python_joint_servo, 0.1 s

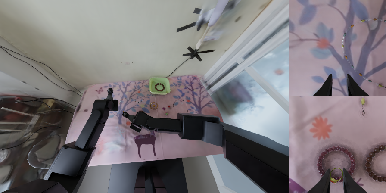R joints -26 11 87 -95 -28 -20 74, 336 77 32, 10 20 -97, 90 -43 0, 16. L joints -5 -19 -13 106 15 16 -75, 451 239 73, 37 0 -93, -2 -100 -1, 20. Torso joints 144. Base. Camera 218 25 612, 50 0 -87, 0 -100 0
right.servo_j([-0.461, 0.186, 1.511, -1.665, -0.492, -0.347, 1.287])
right.gripper.move(0.016)
left.servo_j([-0.081, -0.323, -0.222, 1.851, 0.258, 0.276, -1.314])
left.gripper.move(0.020)
torso.move(0.144)
base.move(0.000, 0.000, 0.000)

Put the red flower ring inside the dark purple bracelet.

right.servo_j([-0.461, 0.181, 1.514, -1.640, -0.492, -0.344, 1.273])
right.gripper.move(0.000)
left.gripper.move(0.021)
